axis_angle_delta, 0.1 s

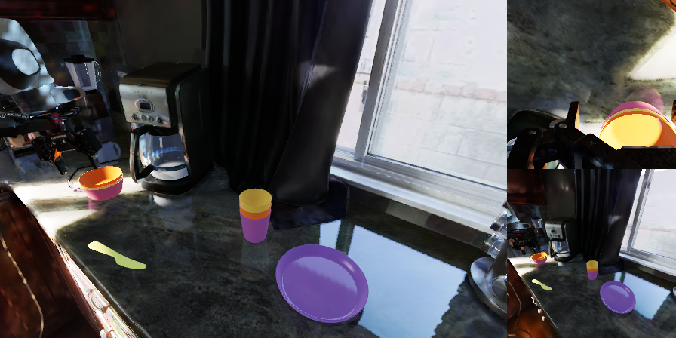R 393 336 141, 15 -12 -98, -62 76 -19, 88. Camera 209 -399 480, 68 56 -47, 64 -77 1

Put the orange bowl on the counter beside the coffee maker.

position: 1.0 3.8 -0.1; rotation: -0.57 0.29 0.77 2.6
